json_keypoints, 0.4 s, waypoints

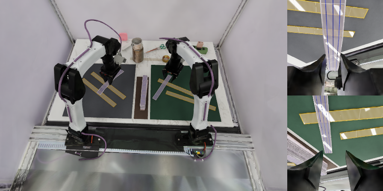R 352 -181 95, 0 0 -100, -54 -84 0, 44. L 304 177 138, -4 2 -100, -54 -84 1, 27. Camera -199 -35 866, 49 1 -87, 1 -100 -1
{"right": {"points": [351.7, -180.4, 215.4, 368.8, -153.6, 95.4, 334.6, -207.5, 95.4]}, "left": {"points": [309.0, 174.7, 257.4, 291.3, 156.8, 137.8, 316.7, 196.5, 137.3]}}

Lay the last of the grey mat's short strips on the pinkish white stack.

{"right": {"points": [349.5, -181.2, 209.1, 365.0, -154.7, 88.7, 329.2, -208.5, 89.6]}, "left": {"points": [288.8, 49.1, 260.6, 284.5, 29.4, 140.6, 289.2, 69.9, 140.7]}}
